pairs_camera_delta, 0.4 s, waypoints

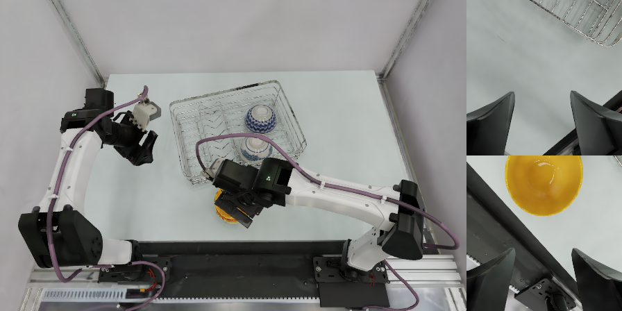R 45 132 817, -20 21 96, 57 -77 29, 68. L -258 -12 888, 42 9 90, 71 58 -39, 65. Camera 945, -3 -51 -86

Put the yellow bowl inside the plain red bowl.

R: position x=+32 y=-4 z=-14 rotation rx=-0.2 ry=+0.7 rz=-0.7 grip=+1 | L: grip=+1
